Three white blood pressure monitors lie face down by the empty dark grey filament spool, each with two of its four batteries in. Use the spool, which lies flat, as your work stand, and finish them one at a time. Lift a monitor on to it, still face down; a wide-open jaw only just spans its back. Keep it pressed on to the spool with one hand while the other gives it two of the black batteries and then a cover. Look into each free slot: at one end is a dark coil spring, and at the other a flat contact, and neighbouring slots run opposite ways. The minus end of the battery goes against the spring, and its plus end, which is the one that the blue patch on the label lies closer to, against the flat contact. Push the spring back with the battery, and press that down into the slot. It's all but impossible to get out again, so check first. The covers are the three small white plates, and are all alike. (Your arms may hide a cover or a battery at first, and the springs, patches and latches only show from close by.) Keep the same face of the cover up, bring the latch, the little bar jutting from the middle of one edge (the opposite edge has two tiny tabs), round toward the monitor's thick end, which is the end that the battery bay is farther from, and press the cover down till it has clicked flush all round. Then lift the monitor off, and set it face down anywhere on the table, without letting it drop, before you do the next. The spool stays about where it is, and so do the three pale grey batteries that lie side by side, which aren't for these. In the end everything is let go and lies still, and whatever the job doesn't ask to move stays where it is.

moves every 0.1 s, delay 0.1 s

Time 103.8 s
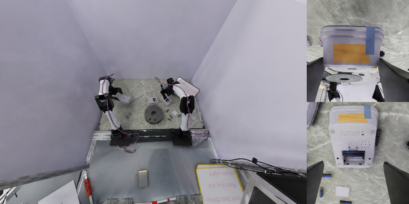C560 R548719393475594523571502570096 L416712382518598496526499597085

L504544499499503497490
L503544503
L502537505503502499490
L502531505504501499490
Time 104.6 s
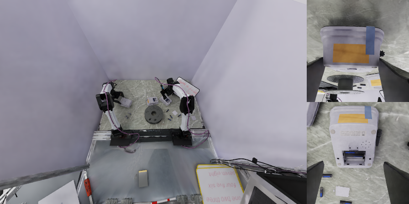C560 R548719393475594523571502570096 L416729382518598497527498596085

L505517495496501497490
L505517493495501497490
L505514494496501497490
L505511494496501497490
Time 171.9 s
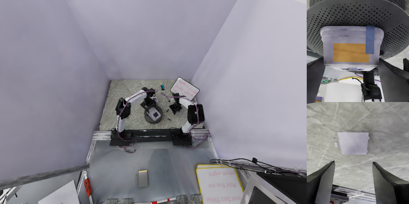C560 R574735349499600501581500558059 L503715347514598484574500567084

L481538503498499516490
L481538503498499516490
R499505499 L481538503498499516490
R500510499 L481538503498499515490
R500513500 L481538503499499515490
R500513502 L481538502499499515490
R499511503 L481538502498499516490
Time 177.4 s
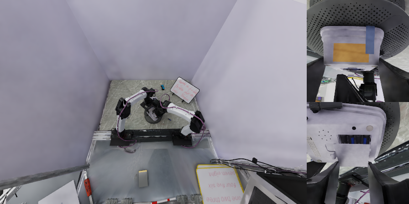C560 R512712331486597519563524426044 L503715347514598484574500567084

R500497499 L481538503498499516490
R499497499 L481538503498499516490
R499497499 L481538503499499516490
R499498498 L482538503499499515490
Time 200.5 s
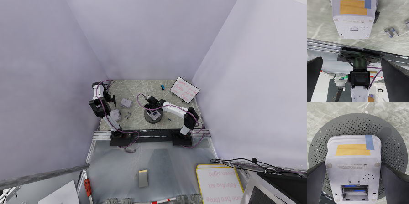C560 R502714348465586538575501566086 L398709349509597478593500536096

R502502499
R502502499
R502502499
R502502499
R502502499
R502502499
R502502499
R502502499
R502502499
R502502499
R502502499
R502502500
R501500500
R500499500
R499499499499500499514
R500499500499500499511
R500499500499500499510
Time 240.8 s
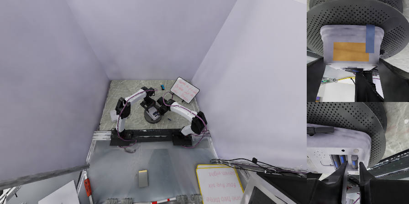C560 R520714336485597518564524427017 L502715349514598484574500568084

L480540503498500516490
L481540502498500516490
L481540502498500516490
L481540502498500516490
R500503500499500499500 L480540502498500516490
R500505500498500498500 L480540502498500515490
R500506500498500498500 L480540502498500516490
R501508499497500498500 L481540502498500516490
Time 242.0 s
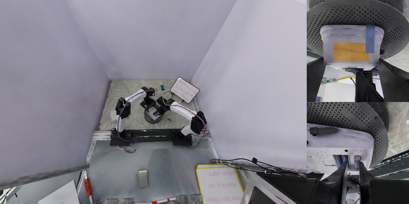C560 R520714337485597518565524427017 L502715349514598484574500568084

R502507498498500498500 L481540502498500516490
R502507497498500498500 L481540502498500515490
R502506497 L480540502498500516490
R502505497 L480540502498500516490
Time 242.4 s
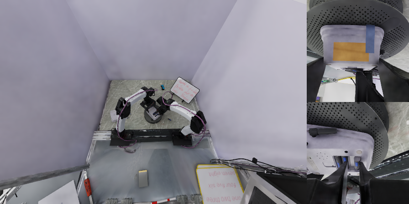C560 R520714337485597518565523427017 L502715349514598484574500568084

R502505497 L481540502498500516490
R502505498 L481540502498500516490
R502505498 L480540502498500516490
R502504498 L480540502498500515490
R502504498 L480540502498500516490
R501502499 L481540502498500516490
R501499499500500500482 L481540502498500516490
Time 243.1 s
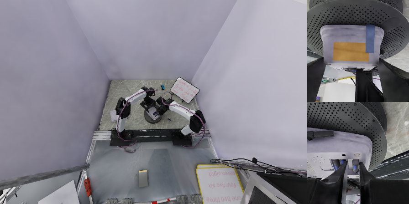C560 R520716337487598516565521427017 L502715349514598484574500568084

R501499499500500500482 L481540502498500515490
R500499500500500501489 L480540502498500516490
R500498500501500501491 L480540502498500516490
R500498500501500501491 L481540502498500516490
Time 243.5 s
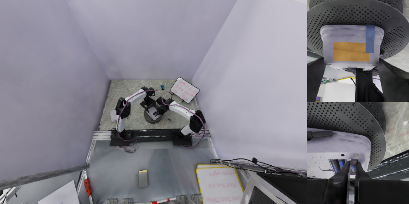C560 R520716336487598516565520427009 L502715349514598484573500568084

R500499500500500501491 L480540502498500516490
R500497499503501499491 L480540502498500516490
R500495498505501497491 L480540502498500516490
R500494497507502495491 L480540502498500516490
R501492497509503493491 L481540502498500515490
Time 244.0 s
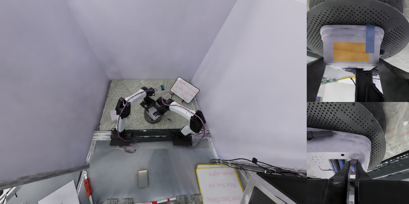C560 R520716336489598519566521428009 L502715349514598484573500568084

R497493494505503496491 L484540507500500514490
R495494492501502499491 L487540510501499513490
R492494490498502502491 L489539512503499512490
R491495490497501503491 L490539514503499511490
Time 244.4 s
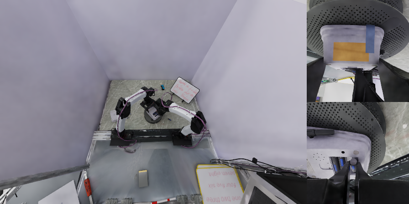C560 R520715336493597524565523428009 L502715349514598484573500568084

R489494488496500504491 L492539515504498511490
R487494487496499505491 L494539517504498510490
R484494485495498506491 L495539519505498509490
R483494483494498507491 L497538520506498508490
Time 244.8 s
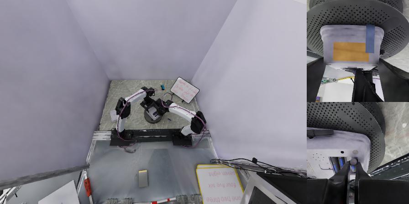C560 R520715336493597524564523427009 L502715349514598484573500568084

R483494484494498507491 L497538520506498508490
R483494484494498507491 L497538520506498508490
R483494484495497507491 L497538520506498509490
R483494485495497507491 L497538520506498509490
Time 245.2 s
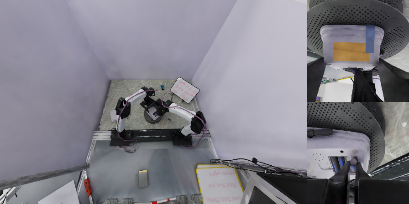C560 R520715336493597524563523426009 L502715349514598484573500568084

R483494485495497507491 L497538520506498509490
R484494485495497507491 L496538521506497508490
R484494486495497507491 L496538521506497508490
R484494486494497507491 L496538521506497508490
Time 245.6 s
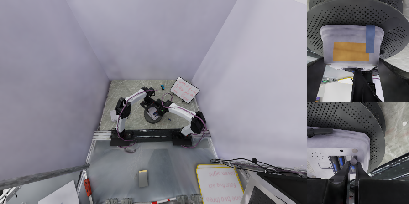C560 R520715335494597524563523426009 L502715349514598484573500568084

R484494486494497507491 L497538520506498509490
R483494485492496509491 L497538521506497508490
R482493484490495510491 L498537521506497508490
R482494484488494512491 L497537521506497508490
R483495484486494513491 L498537521506497508490
R484498484484493514491 L498537521506497508490
R485501483483493513491 L498537521506497508490
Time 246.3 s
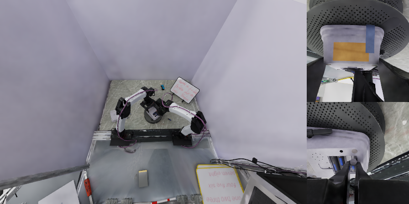C560 R520715335491597521562522425009 L502715349514598484573500568084

R487504484482492513491 L498537521506497508490
R488507484481492512491 L498537521506497508490
R489507484483493510491 L498537521506497508490
R489507483486493508491 L498537521506497508490
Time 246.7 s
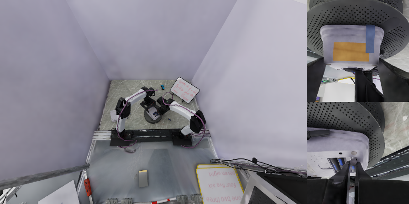C560 R520716336484598511562518424009 L502715349514598484573500568084

R493504489491495505491 L495538518505498509490
R498502494495497502491 L492539515504499511490
R501501499498499501491 L486540508501499513490
R503500503500500500491 L481540503498500515490
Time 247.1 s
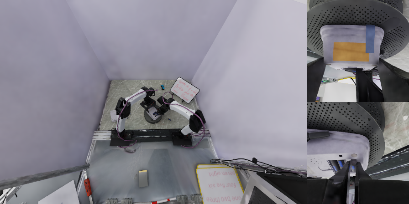C560 R520716336483598510562518424009 L502715349514598484573500568084

R504500503 L480540502498500516490
R503500502500499499514 L480540502498500516490
R503500502500499499509 L481540502498500516490
R502500502500499500508 L481540502498500516490
R502500502 L481540502498500516490
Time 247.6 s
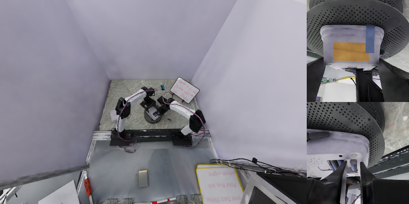C560 R520716336483598510563518424019 L502715349514598484573500568084

R502500502 L480540502498500515490
R502500502 L480540502498500515490
R502500502 L480540502498500516490
R502495500 L481540502498500516490
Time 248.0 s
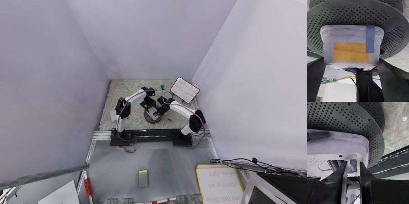C560 R521716336483598510563518425018 L502715349514598484573500568084

R501491498 L481540502498500516490
R501488497 L480540502498500516490
R500486497 L480540502498500516490
R498485500506499500500 L480540502498500516490
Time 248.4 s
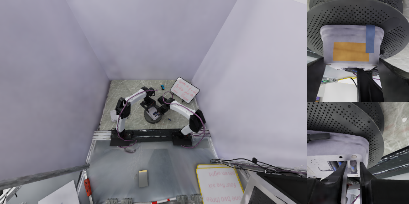C560 R521716336484598510563518425018 L502715349514598484573500568084

R495484504513498501500 L480540502498500516490
R495487504512498500500 L480540502498500516490
R496492503510499500500 L480540502498500516490
R498501503505500498500 L481540502498500516490
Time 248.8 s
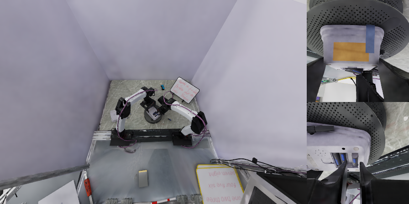C560 R521712336482597515564523427018 L502715349514598484573500568084

R500505503502501497500 L481540502498500516490
R499504502502501498500 L481540502498500515490
R499504502 L480540502498500516490
R499504501 L480540502498500516490
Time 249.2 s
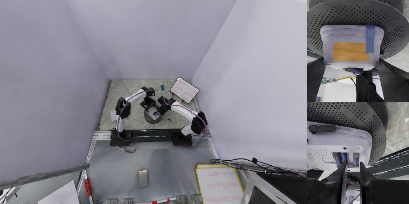C560 R521712336482597517565524428018 L502715349514598484573500568084

R499504501 L481540502498500516490
R500504501 L480540502498500516490
R499503501 L480540502498500516490
R499503501 L480540502498500516490
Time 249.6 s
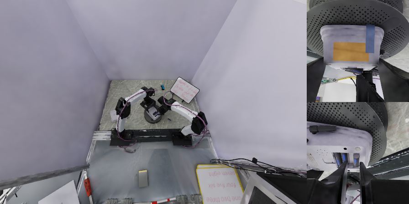C560 R520713336483597517565524428018 L502715349514598484573500568084

R500503501 L480540502498500516490
R500502501 L480540502498500516490
L480540502498500516490
L480540502498500516490
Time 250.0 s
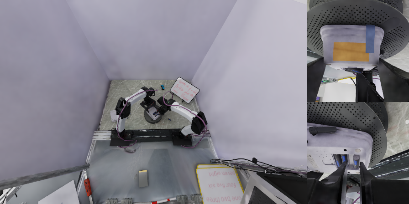C560 R520713337484597518565524428018 L502715349514598484573500568084

L480540502498500516490
L480540502498500516490
R500500500500500500489 L481540502498500516490
R500500500500500500489 L481540502498500516490
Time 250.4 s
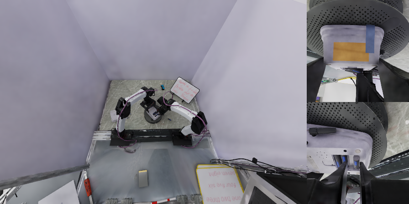C560 R520714337484597518564524427016 L502715349514598484573500568084

R500500500500500500493 L480540502498500516490
L480540502498500516490
L480540502498500516490
L480540502498500516490
R499502499499499499500 L480540502498500516490
R499504499 L480540502498500516490
R499505499498499498500 L480540502498500516490
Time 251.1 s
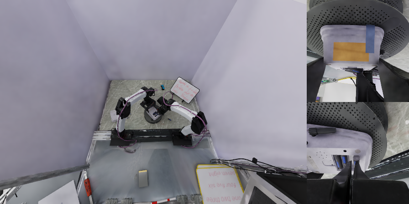C560 R520714337485597518564524427005 L502715349514598484573500568084

R499505499 L480540502498500516490
R500507499498500498500 L480540502498500516490
R500508499497500498500 L481540502498500516490
R500509499497500497500 L481540502498500516490
R500511499497500497500 L480540502498500516490
R500511499497500497500 L480540502498500516490
R500510499497500497500 L480540502498500516490
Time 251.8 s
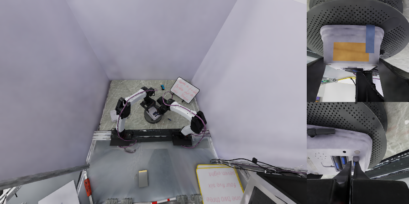C560 R520714337485597517565523427005 L502715349514598484573500568084

R500510499497500497500 L480540502498500516490
R500510499497500497500 L480540502498500516490
R500510499498500498500 L480540502498500516490
R500510499498500498500 L480540502498500516490
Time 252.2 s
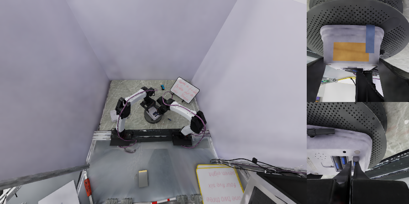C560 R520714337486598517565522427005 L502715349514598484573500568084

R500510499498500498500 L480540502498500516490
R500510499498500498500 L481540502498500516490
R500507499 L480540502498500516490
R500504499498499499500 L480540502498500516490
R500500499499499500500 L480540502498500516490
R499497498 L481540502498500516490
R500497499500499501506 L480540502498500516490
R500497499500499501506 L480540502498500516490
R501497499501499501511 L480540502498500516490
R503497498501499501507 L481540502498500516490
R503498497500499500506 L480540502498500516490
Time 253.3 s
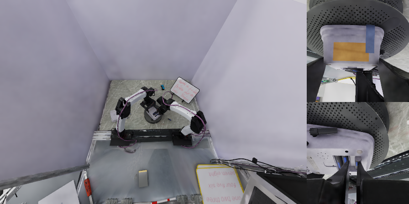C560 R519714337484597518564524427016 L502715349514598484573500568084

R505499496 L480540502498500516490
R505499496 L480540502498500516490
R505499496 L480540502498500516490
R504499496 L480540502498500516490
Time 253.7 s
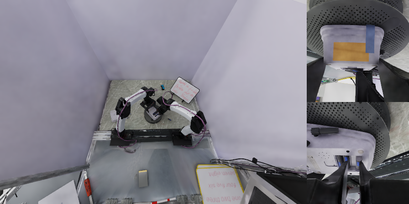C560 R519714337484597518564524427017 L502715349514598484573500568084

R504499496 L480540502498500516490
R502498498 L480540502498500516490
R501498499 L481540502498500516490
L481540502498500516490
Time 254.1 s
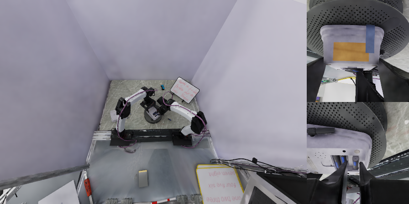C560 R520714336485597518565523428017 L502715349514598484573500568084

L481540502498500515490
L480540502498500515490
L480540502498500516490
R500501501 L481540502498500516490
R500503501499500500500 L481540502498500516490
R500504501 L480540502498500516490
R500505500498501499500 L480540502498500516490
